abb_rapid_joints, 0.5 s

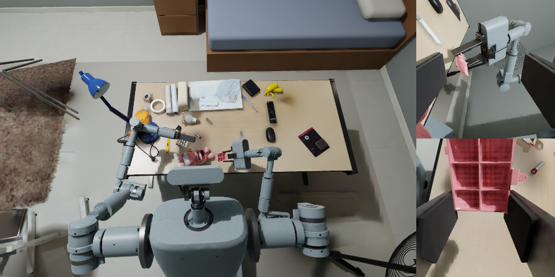R joints 139 -94 -81 -102 31 105 -96, 410 -151 114, 20 56 -80, 95 8 29, 46. L joints -149 -94 103 -71 -87 92 15, 485 33 222, -27 -96 -9, -37 2 93, 74. Camera 23 -27 1402, 36 -2 -93, -5 -100 0
T_ROB_R: MoveAbsJ [138.9,-94.2,-81.5,-102.1,31.1,105.2,-96.4], vmax, fine, tool0;
T_ROB_R: g_MoveTo 45.8;
T_ROB_L: MoveAbsJ [-149.3,-94.4,102.7,-71.1,-86.7,92.4,14.9], vmax, fine, tool0;
T_ROB_L: g_MoveTo 73.7;

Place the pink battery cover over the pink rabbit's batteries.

T_ROB_R: MoveAbsJ [130.3,-99.1,-70.9,-93.2,58.4,89.1,-109.1], vmax, fine, tool0;
T_ROB_R: g_MoveTo 42.2;
T_ROB_L: MoveAbsJ [-149.3,-94.3,102.9,-71.1,-86.9,92.3,15.0], vmax, fine, tool0;
T_ROB_L: g_MoveTo 74.1;
